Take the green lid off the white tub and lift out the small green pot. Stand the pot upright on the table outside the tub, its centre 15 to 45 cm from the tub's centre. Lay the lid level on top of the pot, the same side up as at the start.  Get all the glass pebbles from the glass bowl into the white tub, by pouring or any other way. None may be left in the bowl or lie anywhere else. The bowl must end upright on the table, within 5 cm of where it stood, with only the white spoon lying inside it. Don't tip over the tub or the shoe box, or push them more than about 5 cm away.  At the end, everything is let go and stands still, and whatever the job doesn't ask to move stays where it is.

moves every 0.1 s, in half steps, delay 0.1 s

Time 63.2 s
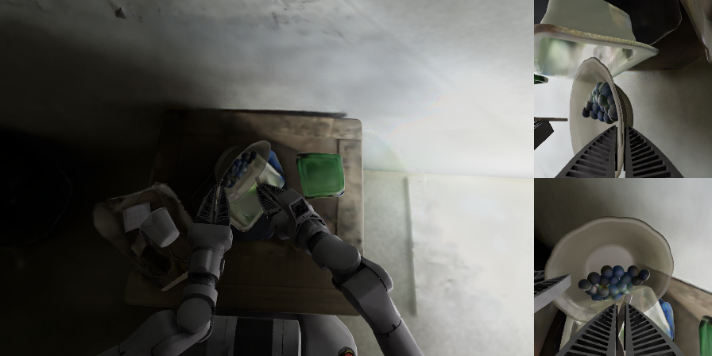C565 R493787372448550570581501559008e566774245 L467785372509522597400500509009e383759253

R492492512502496499493 L496498500e510510488
R488494509500494500493 L494500500503496503492e511512485
R488496507500494500493 L496504495503498503492
R489498506 L497506497
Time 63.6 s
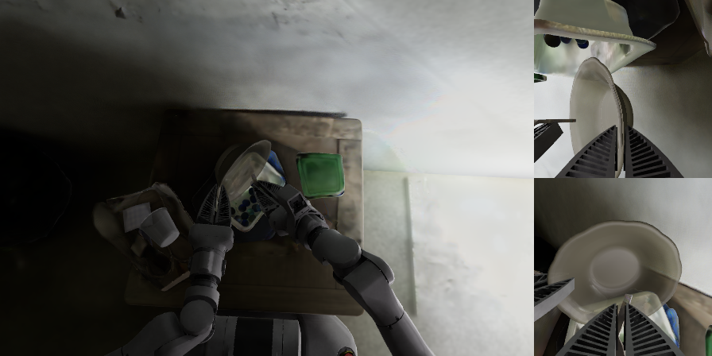C565 R492786373446549568578501562008e569773249 L467784372508520598400497509009e384761252

R491496504e515494507 L496502500
R494496502e516494503 L496500500
R503496507 L496500500
R500496504 L494500500
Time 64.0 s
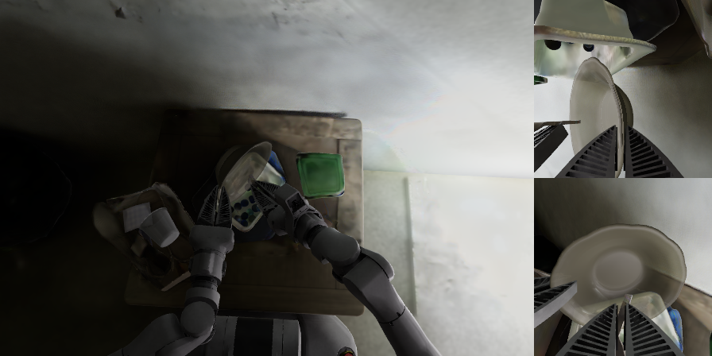C565 R491786373445550567578501563008e571772250 L468785371508520598401496509009e384761251

R498496505 L494500500
R498496505 L496500500
L496500500
hold
hold
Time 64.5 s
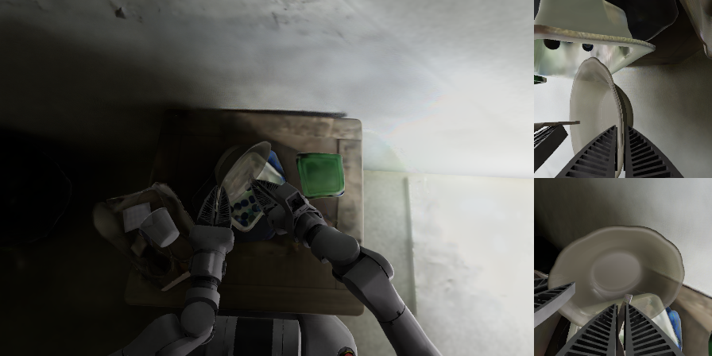C565 R491786374445549567578501563008e571772251 L467785371508519598400496509009e384760252

hold
R494500507 L488496509495500498492
R487500511 L479492518488500492492
R479498523 L469484531479502484492
R471500532e487498535 L463480539473504480492
R483498523e496496525 L479482523485504489492
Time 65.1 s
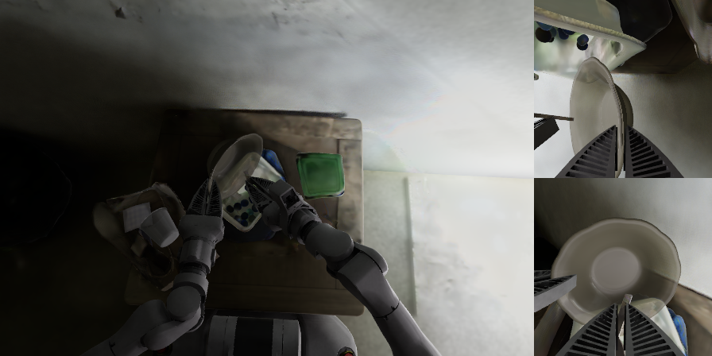C565 R486786376445549567578502563008e569772254 L461783377509530595400506508009e380757253

R479492529 L482484522485504489492
R462496540 L470488533475504479492
R454494549 L462482540474504476492
R455492551 L467494536472506476492
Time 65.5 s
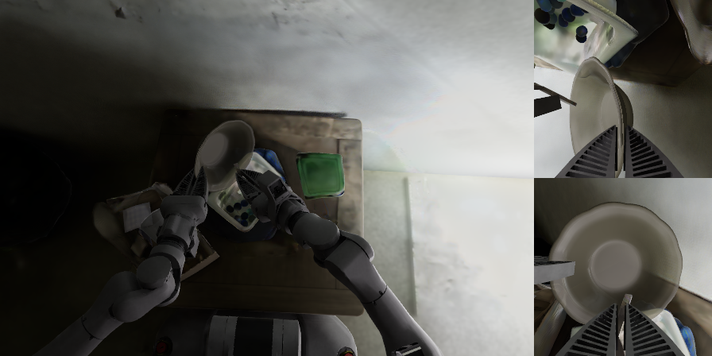C565 R480787382445549567578502563008e564771261 L454780383515542589402520507009e375750255

R455494551 L470502533474504476492
R455492551 L470504533476504475492e489480517
R453490552 L474510527475504473492
R453490552e468484546 L476512526476502470492
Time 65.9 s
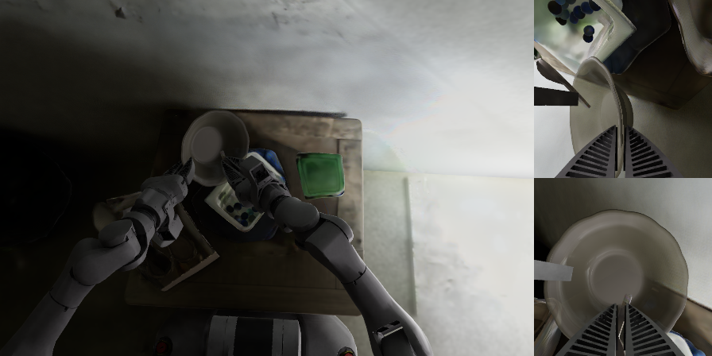C565 R470787392445550567578501563008e556770270 L447782390526555579408538504009e371745258

R452490550e469482544 L479514523478502470492
R452490550 L479516523476502470492
R451492551 L479516523476502470492
R453494552 L479510525478502470492
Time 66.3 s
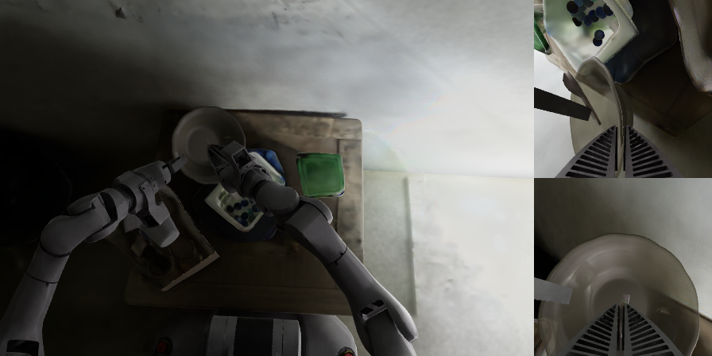C565 R460787401445550567578501563004e549767279 L442787394539561569418557496009e370741262

R471494530 L490502514487502482493
R475502524 L492498514489502483493
R474516527 L497502510485504478493
R474514527 L490504512486504480493
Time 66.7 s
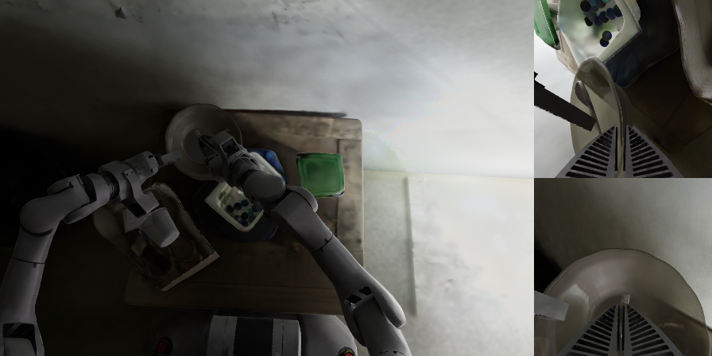C565 R454788408445550567578501563004e544764284 L438790397548563561427567488009e370738268

R485504516 L497492510493502488493
R489506511 L501490508496502489493
R489514511 L504494505493502488493
R491514510 L502494506493502488493
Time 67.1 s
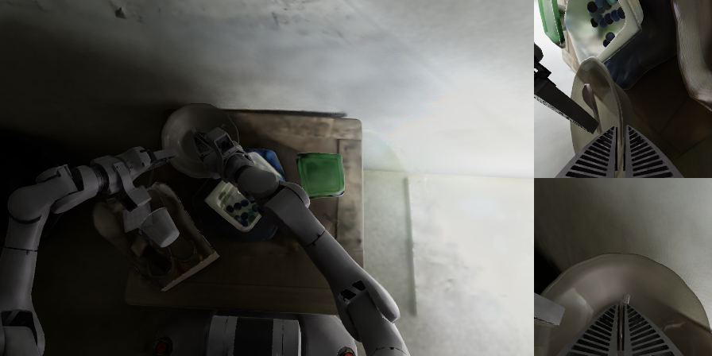C565 R451791411445549568578501563004e541762286 L436792399553563557432572484009e370736272

R493510509 L504490505496502489493
R492508507 L506490504496502491493
R494506507 L510488503496502491493
R493506505 L510488503498502490493
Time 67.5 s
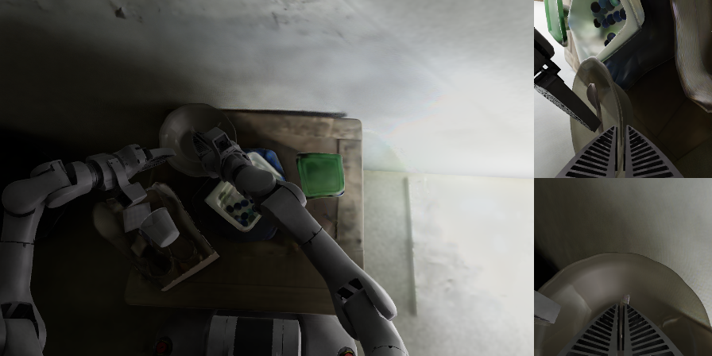C565 R450793413445549568578501562004e540762286 L434793400556563554435574481009e371735276

R493506505 L508490504498502490493
R493506505 L509492501496504491493
R497502503 L509488501500502494493
R498500501 L511482502502502495493
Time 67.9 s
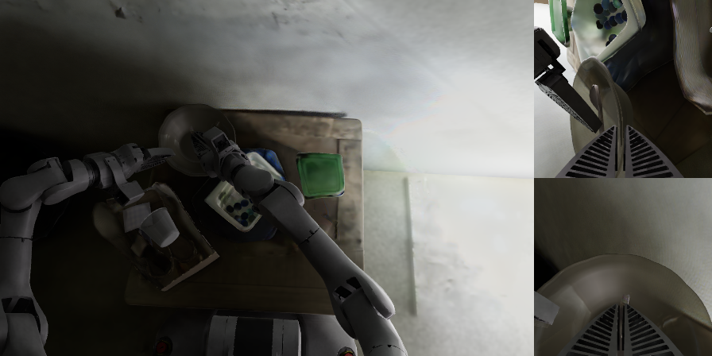C565 R449794414445549568578501562004e539761287 L433794400558562552438575479009e372734278

L513484501e497492503
L511488500
L507486502
L506488500
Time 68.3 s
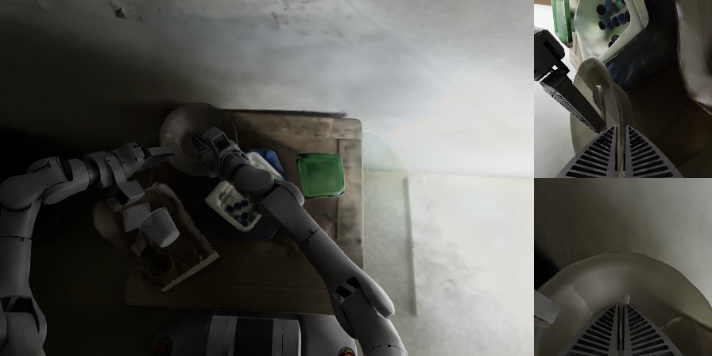C565 R449794414445549568578501563004e539761287 L434793400559562552438576480009e371733278

L504492500
L503496501
hold
hold
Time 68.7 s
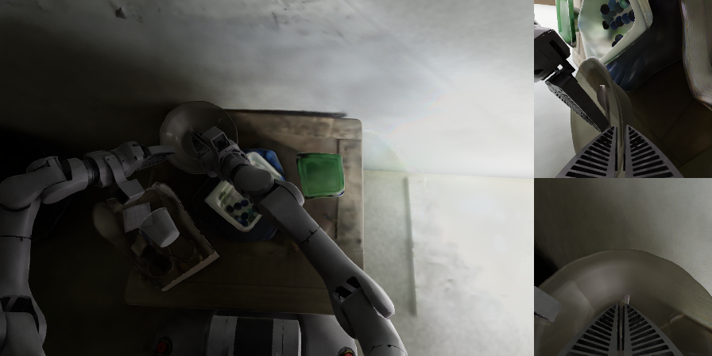C565 R449794414445549568578501563004e539761287 L435792401560561552439577480009e371733278

hold
hold
R500502500500498500527
R500502500500498500527
R503498503502500499519
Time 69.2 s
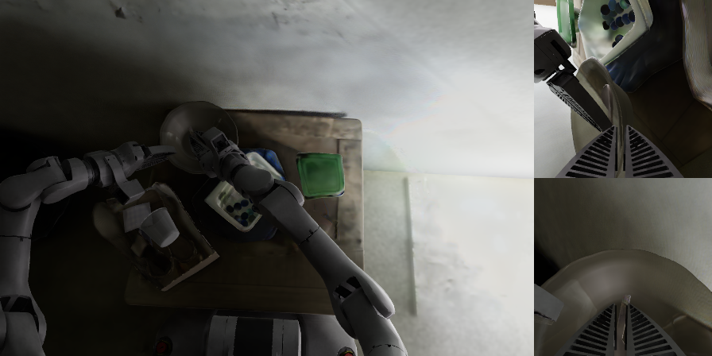C565 R448795414444549567577501563019e539761287 L435792401560561552439577480009e371733278

hold
hold
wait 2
R508486493
R518474485
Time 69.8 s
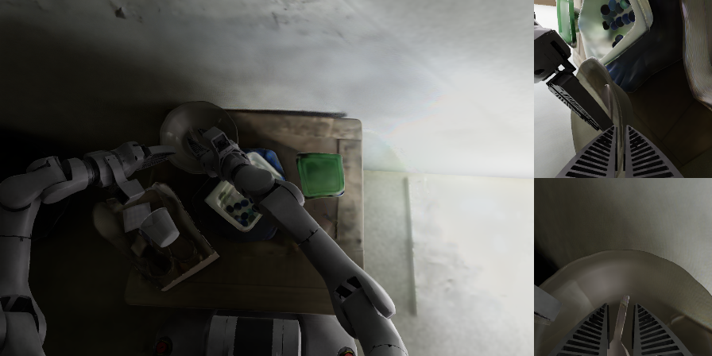C565 R449793414444549567577500564030e540761287 L435792401560561552439577480009e371733278

R536468476 L502502499499494498493
R547462472 L502502499499490496493
R542468476 L500506500497490499493
R547474478 L502510499497484499493
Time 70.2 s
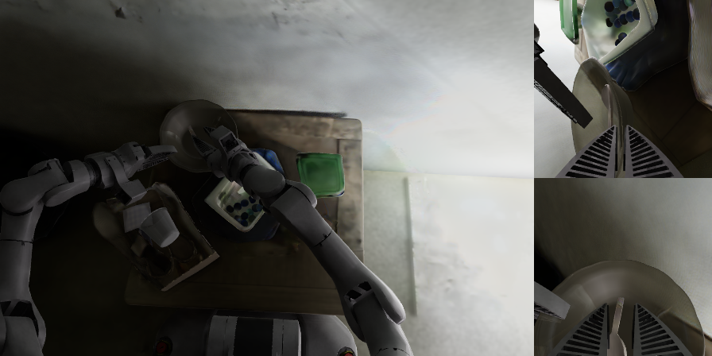C565 R455785410444548568577500564030e545762285 L435792401559560554441578477009e371735275

R558472478 L503506503499476496493
R561476479 L507512497498478494493
R561482479 L507516495498478494493
R565482480 L504512499498474494493
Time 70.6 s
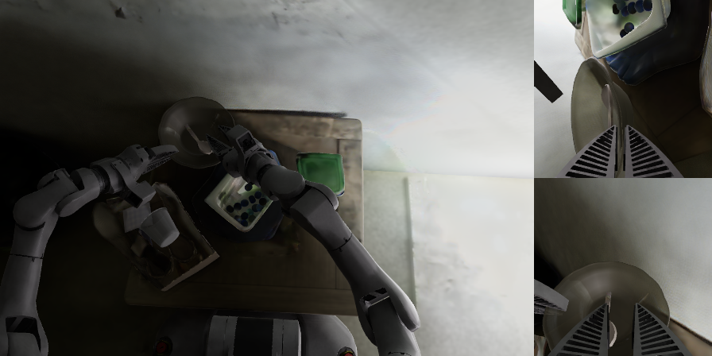C565 R466778406444548568577500563030e552763284 L436793402552559562448579469009e371740269

R564484482 L504514499498476494493
R564488482 L504514499498476494493
R568490481 L500512500499474496493
R566494484 L503510501499476496493
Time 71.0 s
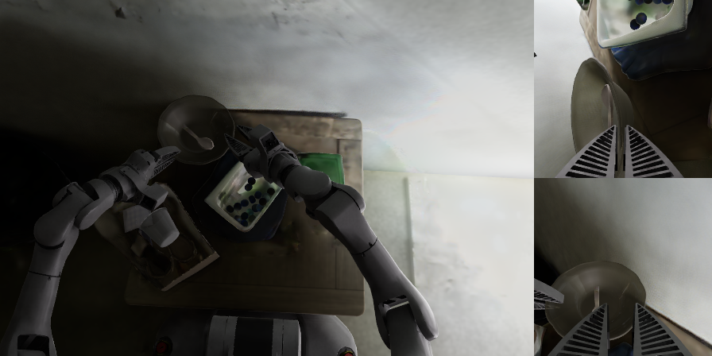C565 R478773404444548568577500563030e560763282 L437794402543558570457581459009e374748263

R568500483e564488482 L503508501499476496493
R572502482e571486478 L503508501498474494493
R576498493 L504508499498476494493
R569502489 L503508501499474496493
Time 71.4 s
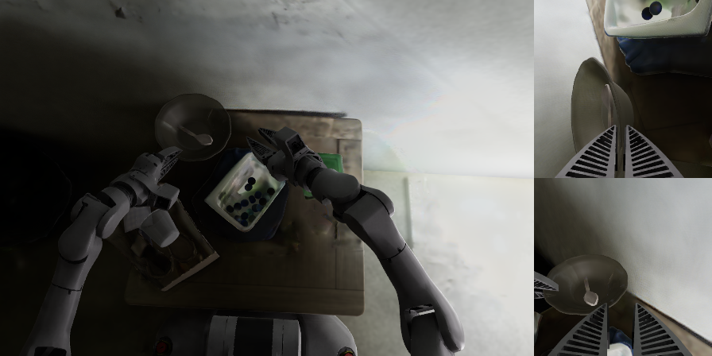C565 R492772401445549568577500563030e572761278 L437796402532557575468582452009e380755259

R570504487 L503508501499474496493
R567504486 L503504501498476494493
R539504490 L501506502498470494493
R511504494 L503506503500464494493
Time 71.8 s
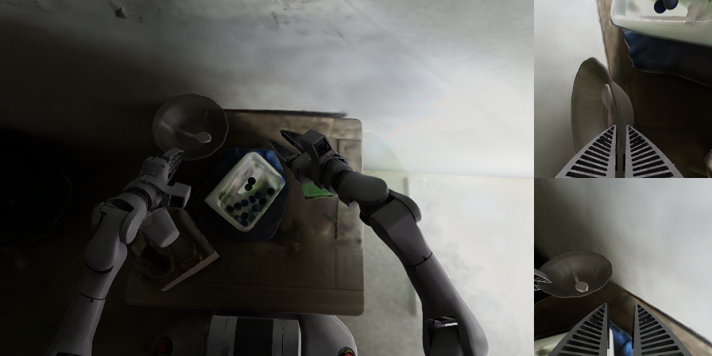C565 R505772399445549568578500563030e581759274 L438798402520558579480581445009e388762258

L507500506501464491493
L503498507500464489493
L502500506499462492493
L502504506499462492493
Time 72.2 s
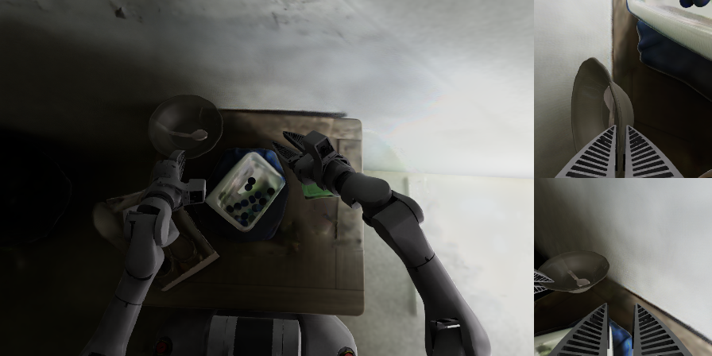C565 R506772399445549567577500563030e582758273 L440800402503558581499581442009e401769261

L503528507499464492493
L501546508499468492493e569514523
Re508494499 L501534504498480494493
Re510494498 L493524505500492500493
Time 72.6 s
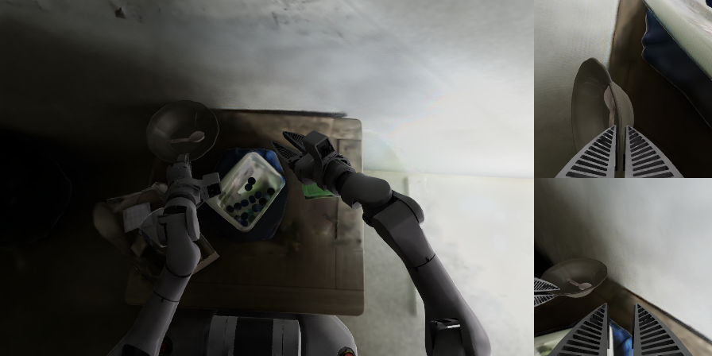C565 R505772398444549567577501563030e582758273 L441808403488560579516580442009e415773265

R503502503 L493526505
L498532501
L497528499
L497522499
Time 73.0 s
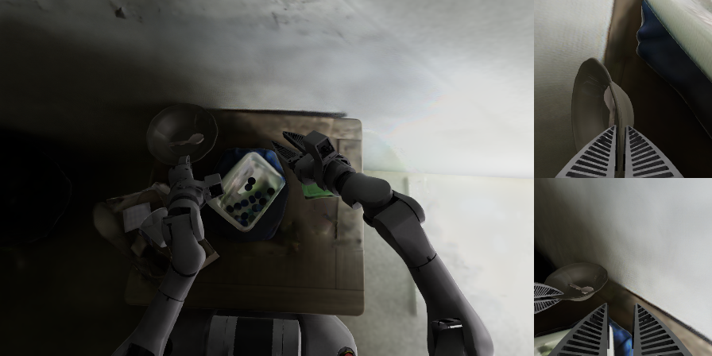C565 R506772398444549567577501564030e583758273 L441813404487560579518580442009e416774265

L497518499
L497514499
L496510501
L496510501
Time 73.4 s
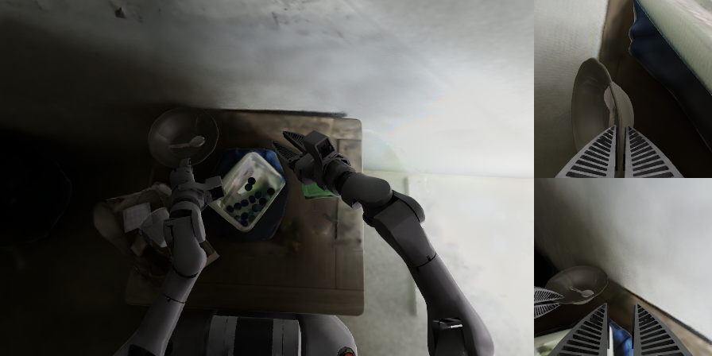C565 R506772399445549567577500563030e583758273 L441817404487560579517580442009e417774264

L496510500
L496510500
L496508500
L495506498
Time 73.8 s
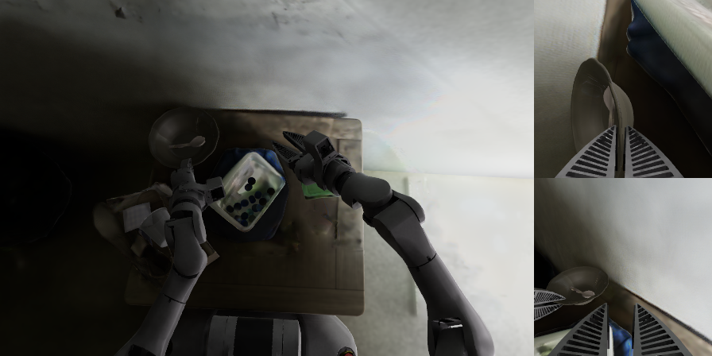C565 R506772399444549567577500563030e583758273 L441818405487559579517580443009e417774264

L497506497
L497504497
L496504495
L496504495
L497504497
L497504497
L497504497
L497504497
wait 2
L497502499500498500521
L497502499500498500521
L497500499500498500517
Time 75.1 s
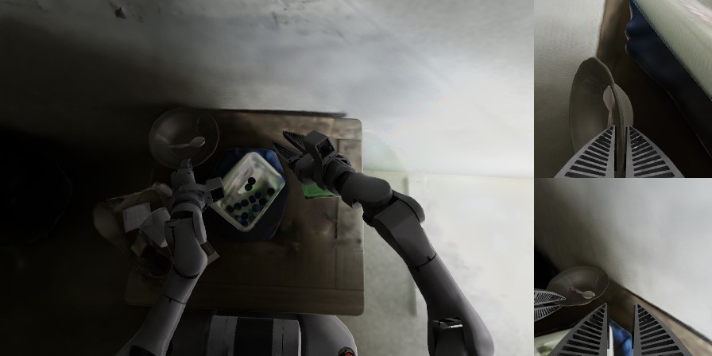C565 R506772399444549567577500563030e583758273 L441819404486560579517580443018e417774264

hold
hold
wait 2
L504488488
L505480474
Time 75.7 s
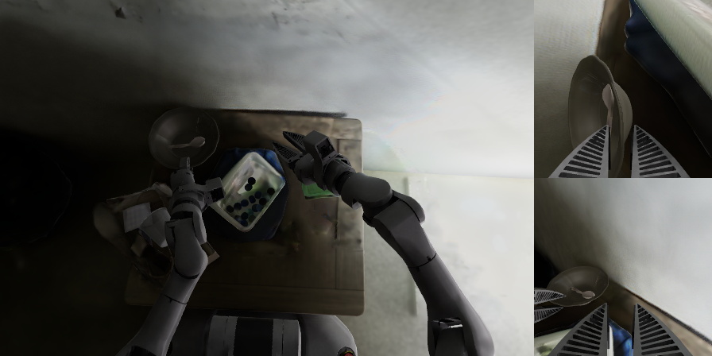C565 R506772399444549567577500563030e583758273 L440818404485560579518580443027e417774263

L511462455502502499500
L512446442
L510428447509500501500
L509414460516500503500
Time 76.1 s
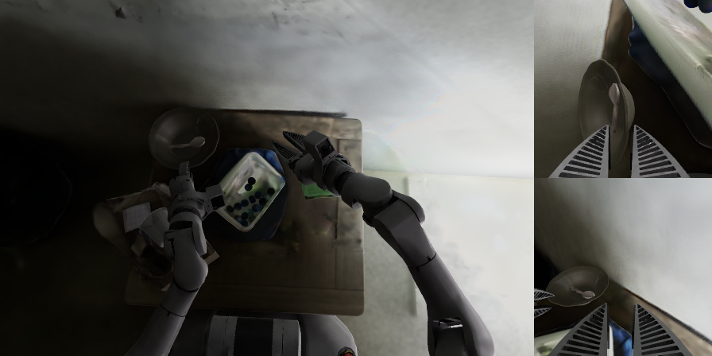C565 R506772399444549567577500563030e583758273 L442809395486558580517581445027e416775258

L506450476510500503500
L503488490
hold
hold
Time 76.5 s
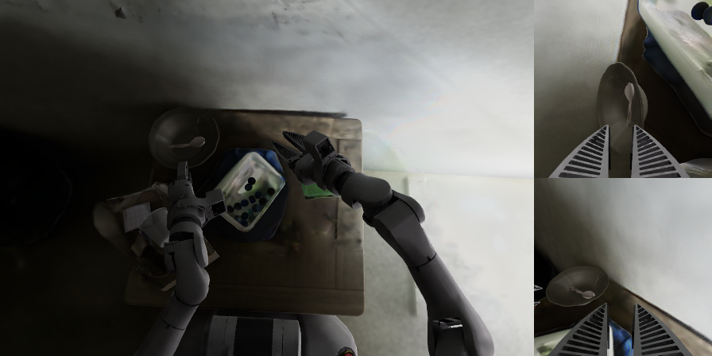C565 R506772399444549567577500563030e583758273 L442800392484553583516585449027e416776254

hold
hold
hold
hold
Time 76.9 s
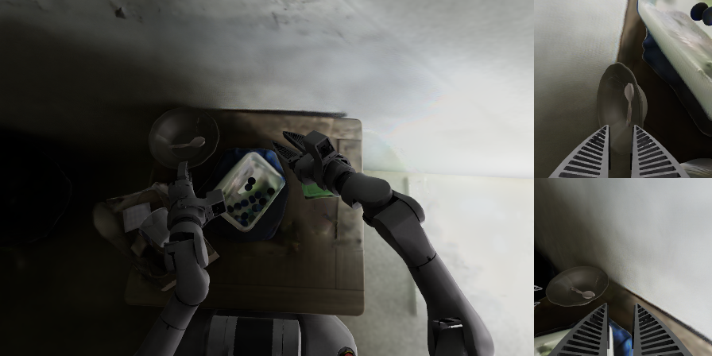C565 R506772399444549567577500563030e583758273 L443800391485553583516585449027e416776254

hold
hold
hold
hold
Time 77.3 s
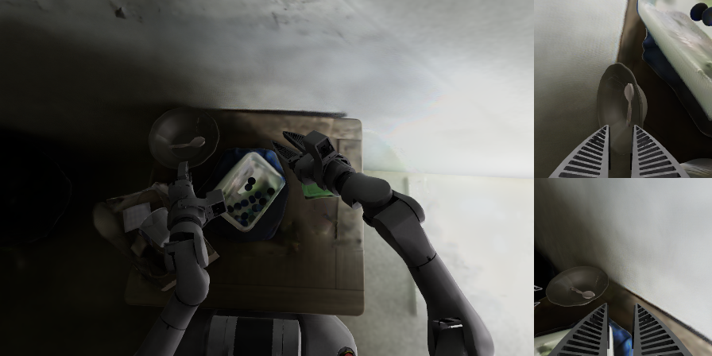C565 R506772399444549567577500563030e583758273 L443800391485553583516585449027e416776254

hold
hold
hold
hold
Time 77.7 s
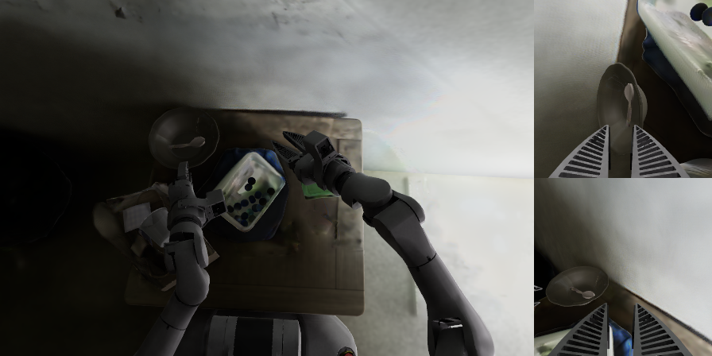C565 R506772399444549567577501563030e583758273 L443800391485553583516585449027e416776254

done
